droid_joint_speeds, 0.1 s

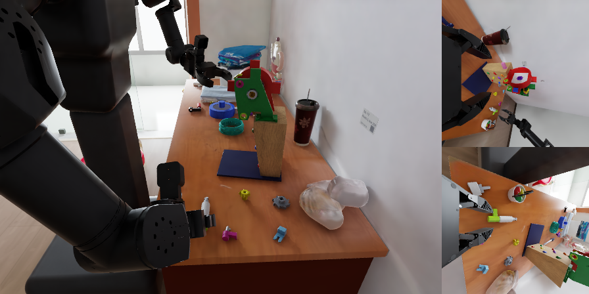R joints 139 -105 -80 -79 -18 -38 18, 269 -309 54, 20 70 -69, 97 -6 22, 40. L joints 81 102 18 -107 54 -50 -3, 354 209 248, 57 -80 -21, -81 -58 1, 85. Camera 307 -780 552, 3 86 -51, 100 -4 -1

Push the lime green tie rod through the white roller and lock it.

[0.01, -0.13, 0.00, 0.06, 0.00, 0.09, -0.03, 0.55, 0.00, 0.00, 0.00, 0.00, 0.00, 0.00, 0.00, 0.09]
